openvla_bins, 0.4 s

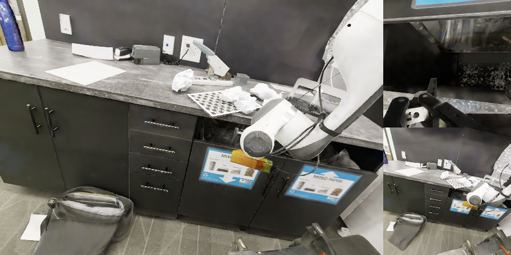R 259 32 798, 28 -2 96, -93 -26 27, 88. Camera 347, 17 -83 -53

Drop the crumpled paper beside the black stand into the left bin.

165 65 116 99 117 171 253
